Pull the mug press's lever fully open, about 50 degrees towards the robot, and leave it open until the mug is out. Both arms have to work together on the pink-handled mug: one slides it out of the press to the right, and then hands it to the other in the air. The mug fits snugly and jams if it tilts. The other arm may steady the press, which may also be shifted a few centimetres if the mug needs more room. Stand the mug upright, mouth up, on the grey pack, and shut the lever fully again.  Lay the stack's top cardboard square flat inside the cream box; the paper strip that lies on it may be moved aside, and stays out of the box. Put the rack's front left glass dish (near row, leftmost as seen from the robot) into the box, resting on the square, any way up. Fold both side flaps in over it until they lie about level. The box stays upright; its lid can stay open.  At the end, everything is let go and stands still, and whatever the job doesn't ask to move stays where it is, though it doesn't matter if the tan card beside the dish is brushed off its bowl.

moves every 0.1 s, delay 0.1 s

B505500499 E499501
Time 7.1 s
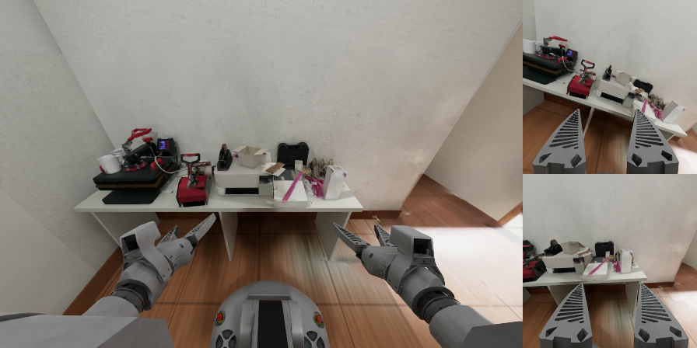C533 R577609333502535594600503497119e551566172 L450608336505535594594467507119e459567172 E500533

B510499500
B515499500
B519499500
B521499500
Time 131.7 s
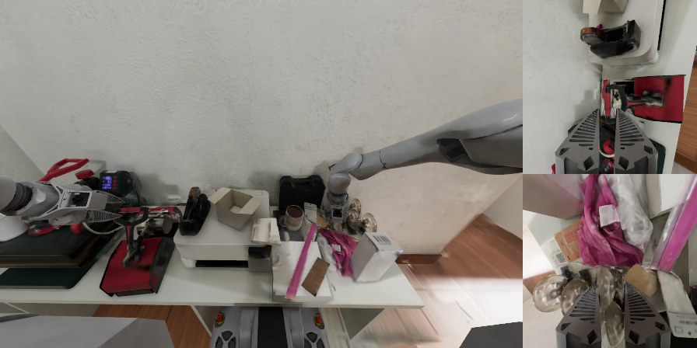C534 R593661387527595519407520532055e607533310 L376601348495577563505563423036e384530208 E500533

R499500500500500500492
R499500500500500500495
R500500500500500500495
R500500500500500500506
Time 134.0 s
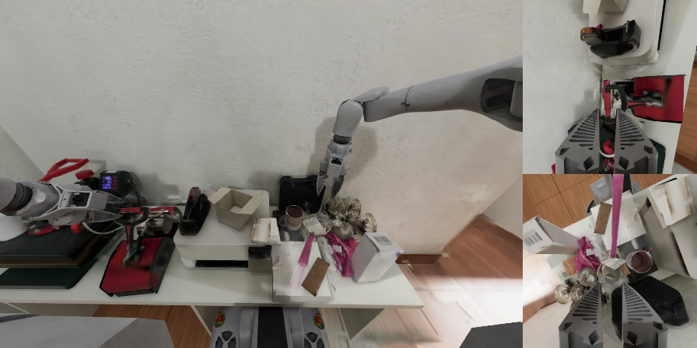C534 R565611380496600497411497545044e607513309 L376601348495577563505563423036e384530208 E500533

R461474496499513508500e497474497
R467477499501511505506
R469480497501511505500
R482489498501507503506
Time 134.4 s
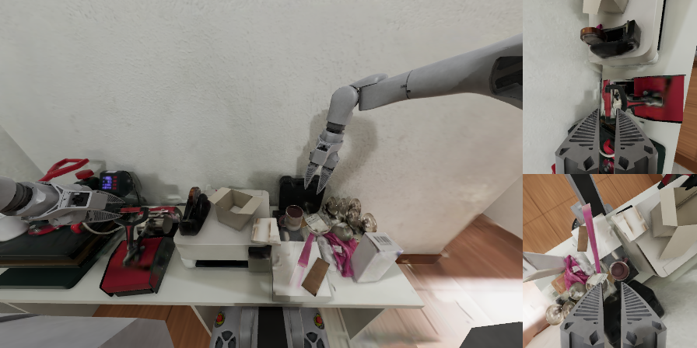C534 R551604378486599496419491558039e606507309 L376601348495577563505563423036e384530208 E500533

R481489499502507503506
R473487497502510505500e501480493
R468484496503511506506e501478491
R483488500503506503500
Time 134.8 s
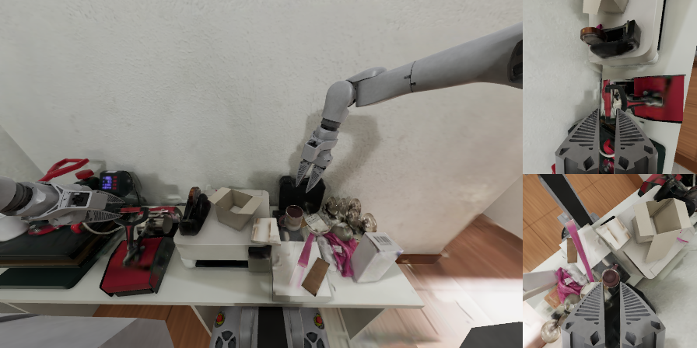C534 R540599376479598500428485567034e607502307 L376601348495577563505563423036e384530208 E500533

R482490499503506503506
R473488498503509505506
R467485496504511506500
R481489499503507504506
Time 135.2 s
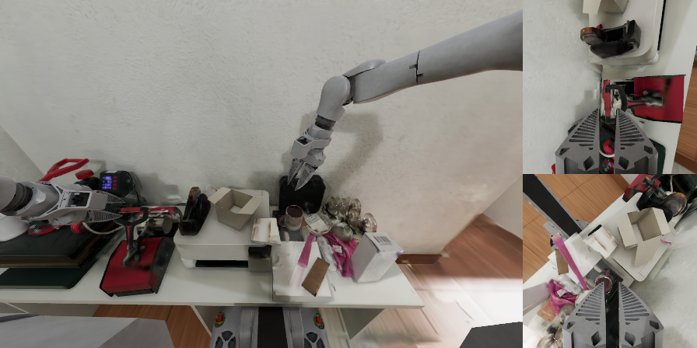C534 R528595374473596507438477575028e607497304 L376601348495577563505563423036e384530208 E500533

R481490499504506503500
R472489500505508505506
R466487498506509505506
R480492499504506503500
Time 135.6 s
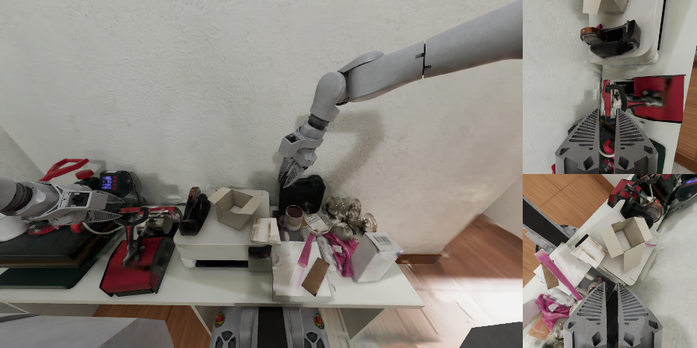C534 R518591373467593515448469580022e607494303 L376601348495577563505563423036e384530208 E500533

R479493500504506502506e497499502
R471492501506508503500e492499506
R467496497506509503506
R481499497504505502506
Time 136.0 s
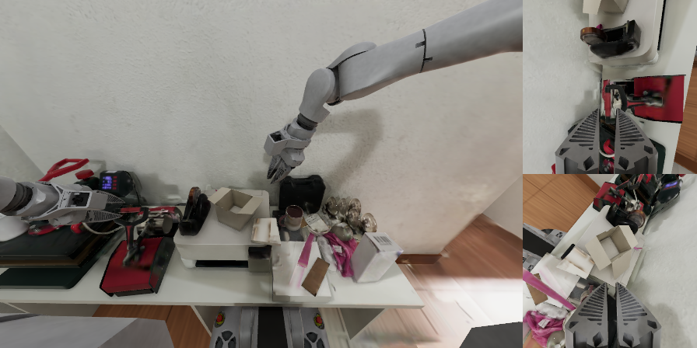C534 R506588373465590525458461582017e604492305 L376601348495577563505563423036e384530208 E500533

R480500499504505500500
R471500502506508500506
R465501500507508500500
R480504499504504499506e480505513
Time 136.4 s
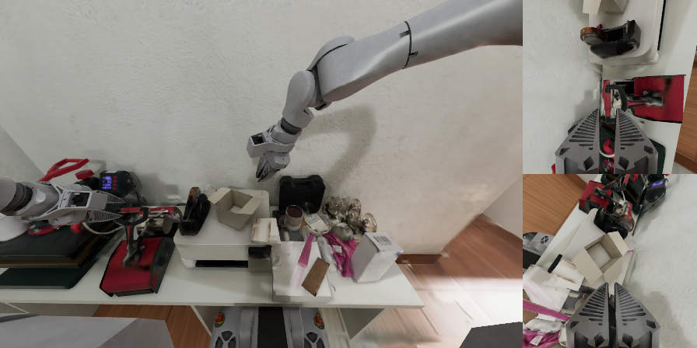C534 R495586373466588535466455582012e595491309 L376601348495577563505563423036e384530208 E500533

R480506500505504498506e473508516
R473507503506507497500
R469508501507507496506
R479507502505505497500
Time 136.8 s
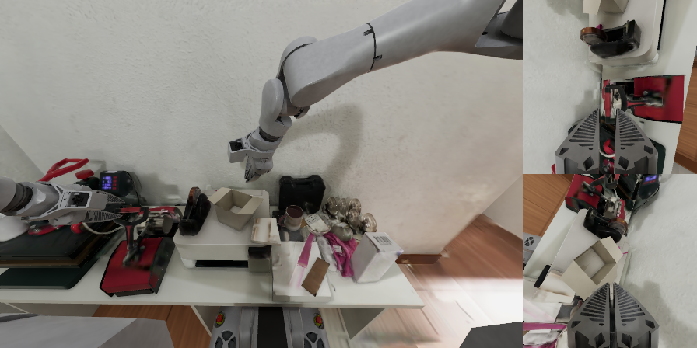C534 R486587373471586542471450581007e584492314 L376601348495577563505563423036e384530208 E500533

R483507501504504497506
R483505503504504497506
R483505502504503497500
R487504502504502498506
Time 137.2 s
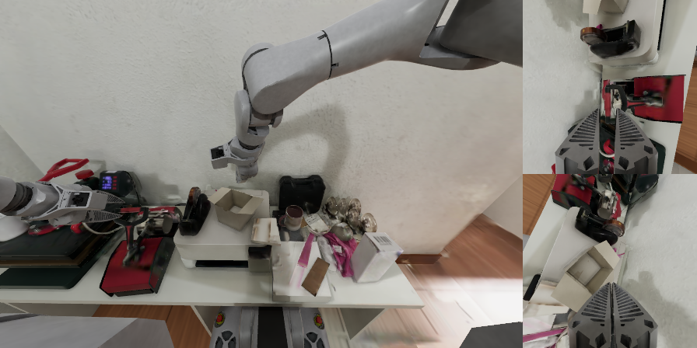C534 R478589374476584549474446580001e571495318 L376601348495577563505563423036e384530208 E500533

R490503502503502498500
R492503502502502499506e482493497
R493501503502502499500e484489495
R493497505503501499500
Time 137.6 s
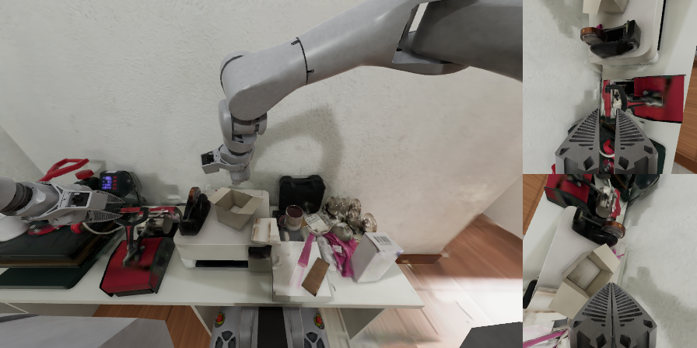C534 R474591373480583551475445580000e562496319 L376601348495577563505563423036e384530208 E500533

R494498505503501499500
R497500504
R497501503502501499500e488491495
R497500502e489488493
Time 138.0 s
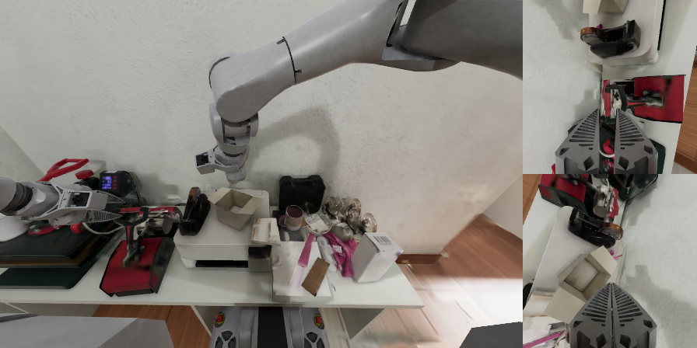C534 R472592373481583553475444579000e558494318 L376601348495577563505563423036e384530208 E500533

R497496505
R500496505
R501498504
R501499504
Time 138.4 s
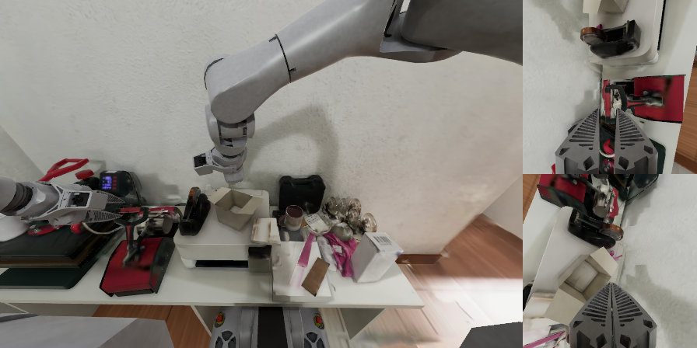C534 R471591374481582554475443578000e556492317 L376601348495577563505563423036e384530208 E500533

R501499503
R501499503
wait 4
R515501501499498497514
R530503501498495494514
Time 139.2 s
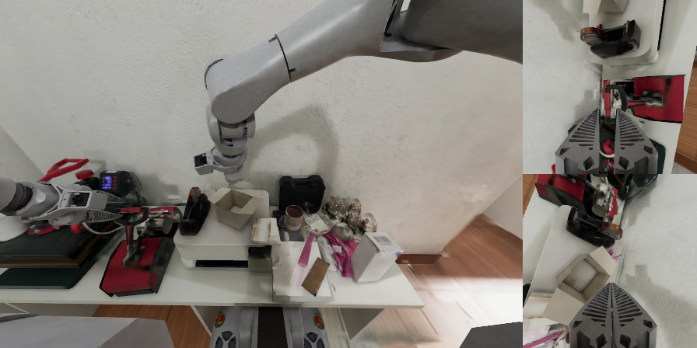C534 R472591375482582554474443578001e557491316 L376601348495577563505563423036e384530208 E500533

R538504500497494493511
R525501499498496496500
R524501499498496496516
R531504499497495494516
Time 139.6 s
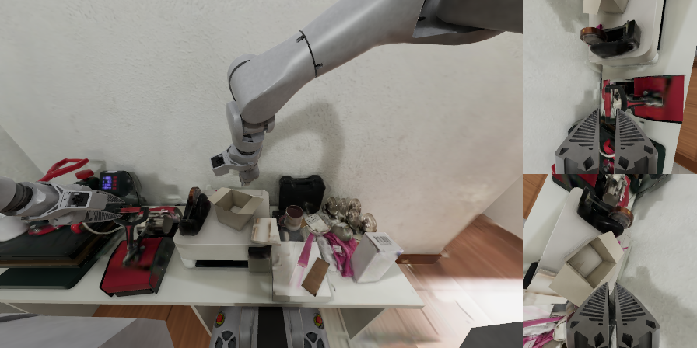C534 R485593375485585550464448577018e566486314 L376601348495577563505563423036e384530208 E500533

R537505500496494493510
R523502500498496495500
R523503499498496496516e518498497
R530508499497494494516e523499496
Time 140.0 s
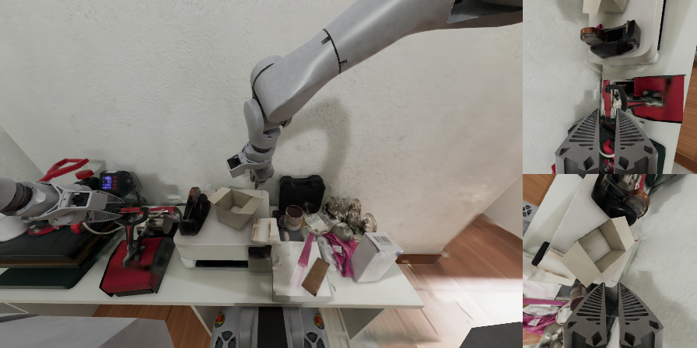C534 R496594376489588547454454576033e573483312 L376601348495577563505563423036e384530208 E500533

R538511498495493493510
R523505498497495496500
R522505499497495497516
R529509499496494495516
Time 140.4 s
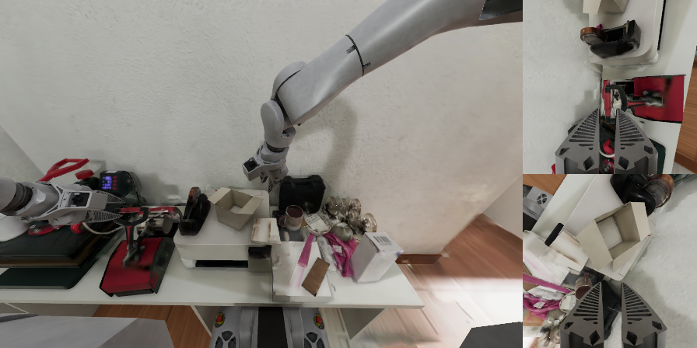C534 R508598376492591542445461574048e581482310 L376601348495577563505563423036e384530208 E500533

R535511499495493493510
R521506499497495496500
R521507499497495496516e515504498
R529511500496494494516e518506497
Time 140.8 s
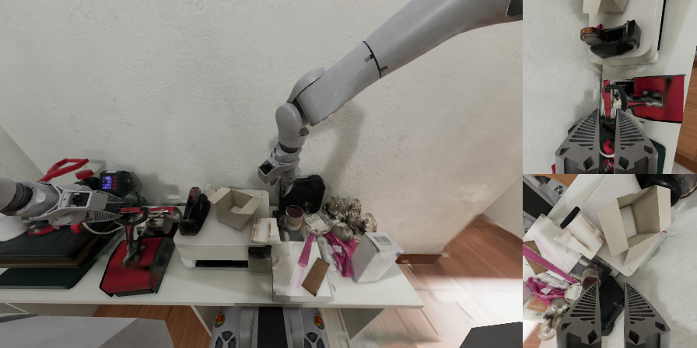C534 R519601376496593537436469570062e586481308 L376601348495577563505563423036e384530208 E500533

R535516497494493494510
R522511498496495497500
R522509499497495496516
R529511500497494494515
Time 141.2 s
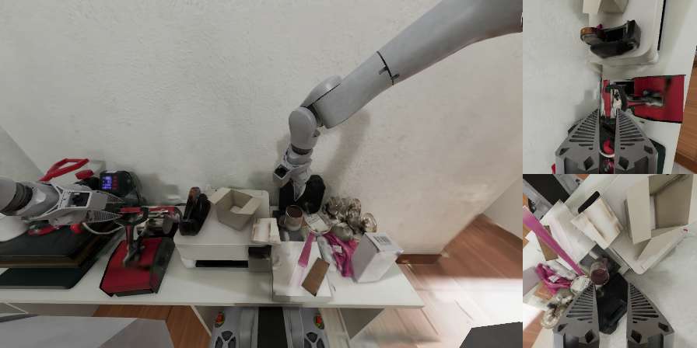C534 R530606376500595532428478566077e592483306 L376601348495577563505563423036e384530208 E500533

R534513500496493493509
R522508499497495496500
R522509499497495496506e510506499
R529512500497494494505
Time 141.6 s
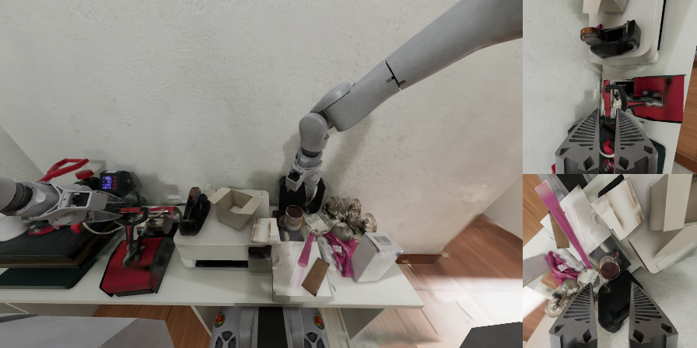C534 R541610376504596528421486560086e595484305 L376601348495577563505563423036e384530208 E500533

R535516498496494493500
R522511497497496496500
R522511498497495496500
R530514499496493494500
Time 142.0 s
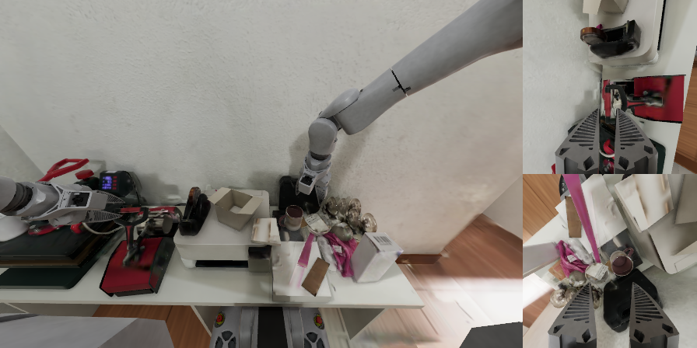C534 R552615376510596525416494554088e597485305 L376601348495577563505563423036e384530208 E500533

R535516498496493493500
R522511498497496495500
R522511498497495495500e508511501
R529514498497493494500e510513501
